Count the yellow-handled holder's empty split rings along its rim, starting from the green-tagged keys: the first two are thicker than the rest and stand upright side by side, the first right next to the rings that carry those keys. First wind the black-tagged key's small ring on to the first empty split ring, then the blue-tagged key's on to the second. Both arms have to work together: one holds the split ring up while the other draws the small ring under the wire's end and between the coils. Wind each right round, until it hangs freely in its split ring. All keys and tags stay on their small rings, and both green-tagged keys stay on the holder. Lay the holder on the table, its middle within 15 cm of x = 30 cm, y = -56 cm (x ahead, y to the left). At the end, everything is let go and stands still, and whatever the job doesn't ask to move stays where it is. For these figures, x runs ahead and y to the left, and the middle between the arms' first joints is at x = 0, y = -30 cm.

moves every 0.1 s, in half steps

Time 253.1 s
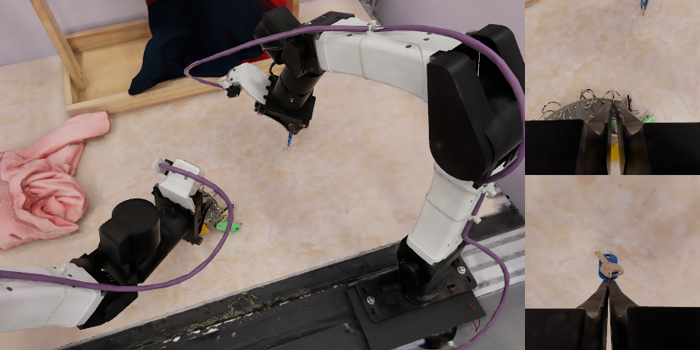C558 R513665374478596518525488596002 L476664334545528585588501453006

R453498435449498541499
R453500435447496540499
R453502435446496539499 L499504497497502503495
R453498435446496539499 L499504497
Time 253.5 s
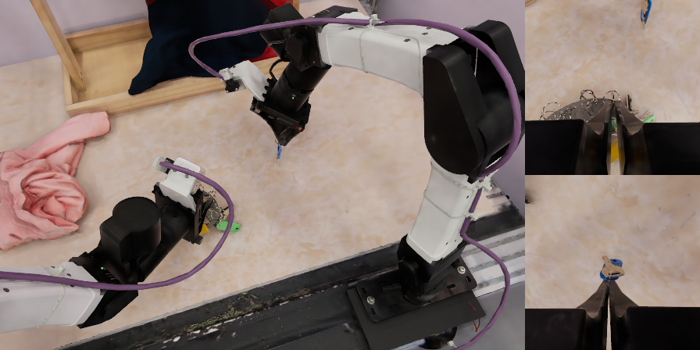C558 R508665367462592498523512597002 L477664334544529585588501453006

R452496434447496542499
R452492434447496542499
R451490436447496542499
R452490434444496543499
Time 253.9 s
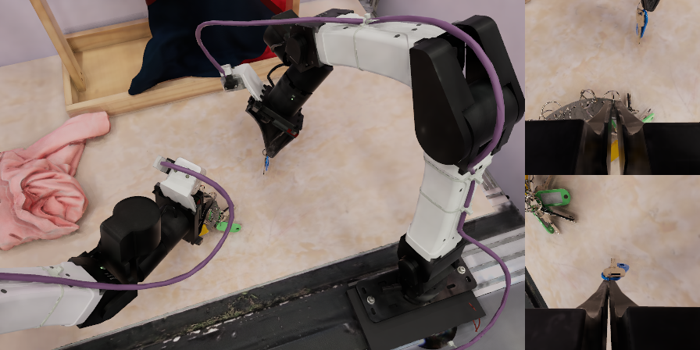C558 R502665360448583479517535592002 L477664333545530584588501453006

R453490435444496543499
R452488434444496543499
R453488431444494543499
R453488429442494543499
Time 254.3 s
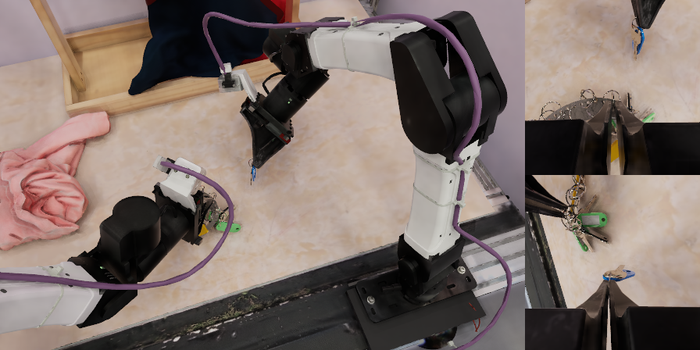C558 R495665354436567462508555583002 L476664333545531584588501453006

R456490427442494545499
R458492432447494542499
R460492439454496538499
R464488449465496531499
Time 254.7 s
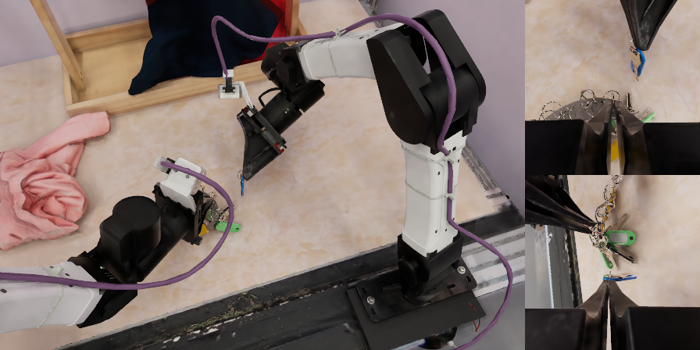C558 R491666348428548450499571570001 L476664333545531584588501452006

R466488454474496523499
R470490461480498517499
R475496465481500513499
R479498468482500509499
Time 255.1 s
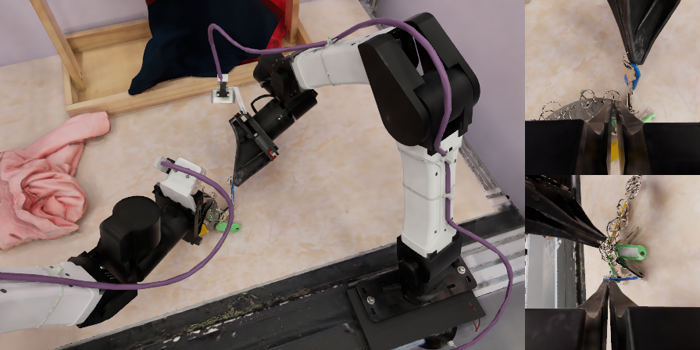C558 R486666345426542448494573568001 L476664333545531584588501453006

R480494471485500508499
R483492474485500508499
R488492473485498508499
R488492471487498508499
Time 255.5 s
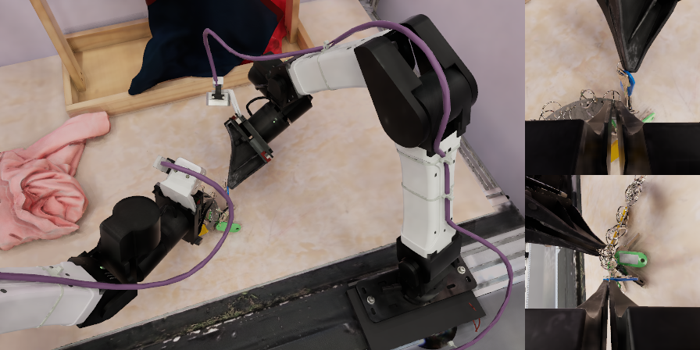C558 R484666345425541448494574567001 L476664333545531584588501453006

R492490472487498507499
R494492473487498507499
R498488474487498507499
R499488477487498507499
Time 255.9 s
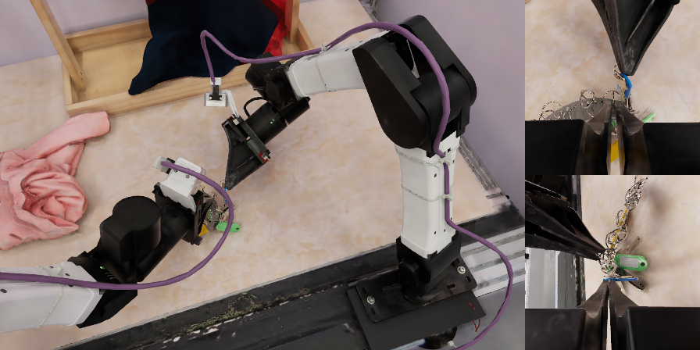C558 R483667344425541448494574567001 L476664333545531584588501453006

R502490475487498507499
R502488475487498507499
R501490477490498505499
R499486485494498506499
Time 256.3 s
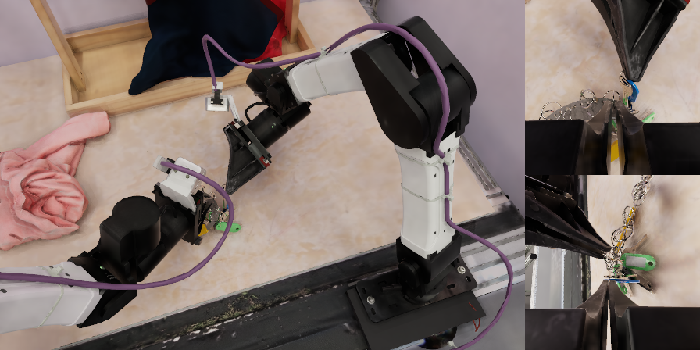C558 R483667342425537445493578563001 L476664333545531584588501453006

R498488493
R498490499
R499494502
hold
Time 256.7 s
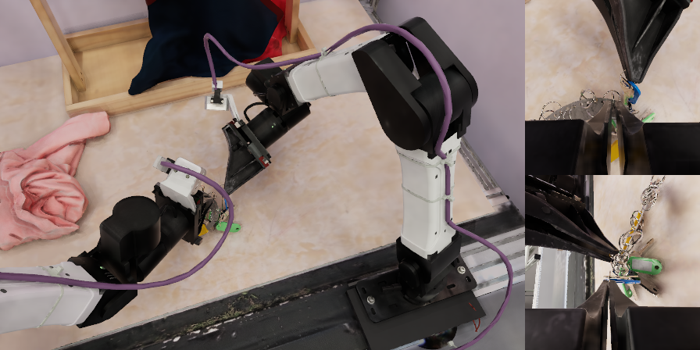C558 R483665341424535445490578562001 L476664333545531584588501453006

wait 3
R500504500
R497506497
R495508494
R494508492
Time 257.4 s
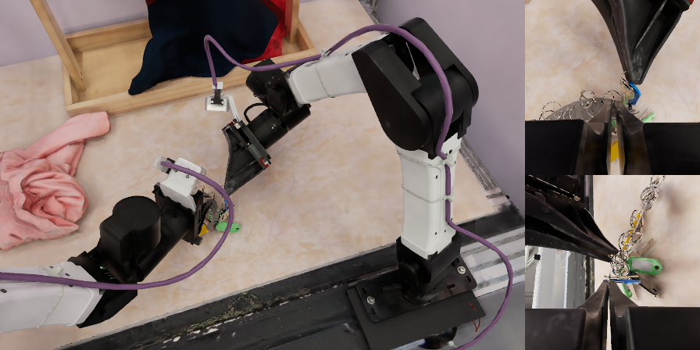C558 R483666340424535445491578562001 L476664333545531584588501453006

R492508491
R490508493
R489506494
R489504496
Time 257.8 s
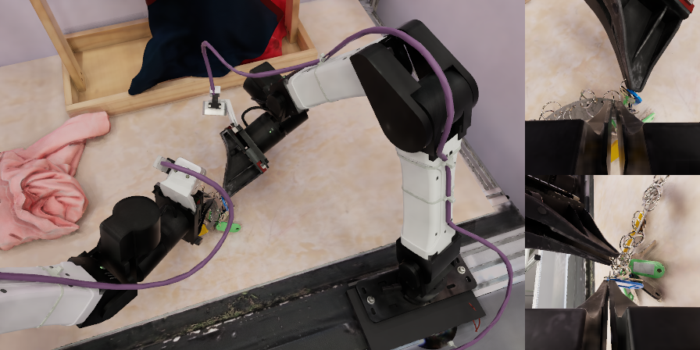C558 R482666339424534445490578562001 L476664333545531584588501453006

R488504498
R489504501
R491504503
R492504504
